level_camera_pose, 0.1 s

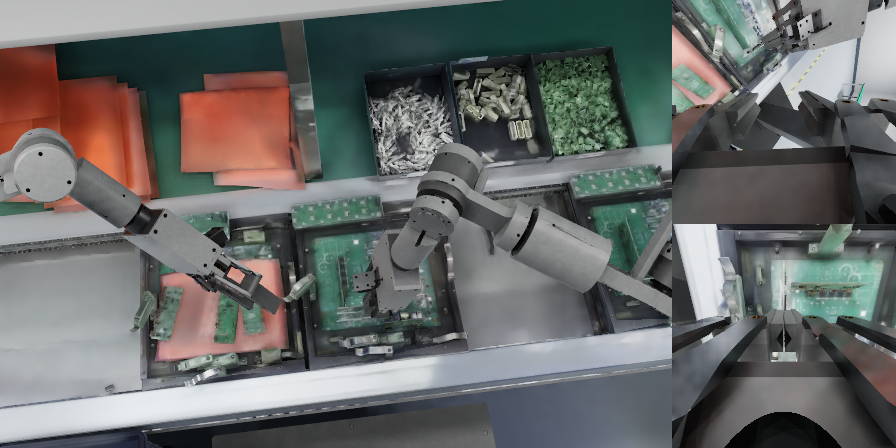R 60 1067 330, -17 99 -1, -11 -1 99, 2. L -108 903 282, 65 70 -29, 63 -71 -31, 46. Camera 1238, 0 91 41, 100 0 0
R515767332483599499489499599002 L473726320565570471563429469046

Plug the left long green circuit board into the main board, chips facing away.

R515767332484599498488500599000 L473726321565570471563429469048
